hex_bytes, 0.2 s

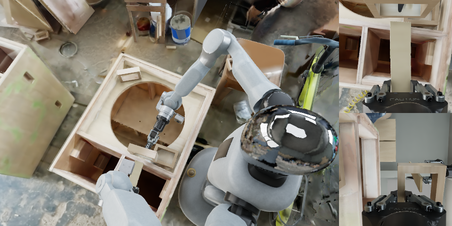R -113 1029 196, -44 0 -90, 0 -100 0, 15. L -162 990 37, 0 100 0, 96 0 -27, 39. Camera 1875, 0 93 36, 100 0 0

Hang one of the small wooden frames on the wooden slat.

8117F6869800800800FFF800800800800800800FFF
